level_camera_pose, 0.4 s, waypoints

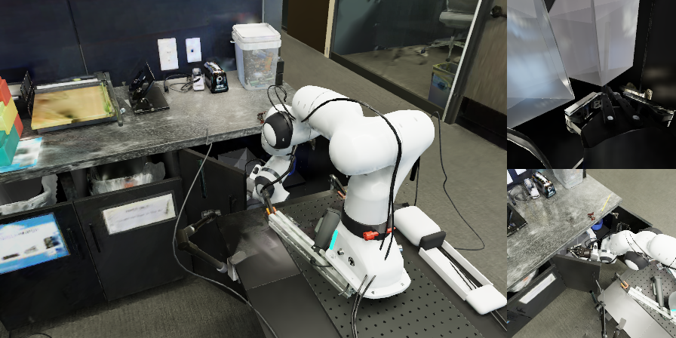R -167 917 1326, -85 -8 52, -51 -13 -85, 9. Camera 1097, 0 57 82, 100 0 0
R458729582415492552449487415009

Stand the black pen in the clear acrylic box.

R458731581414492551450487414000
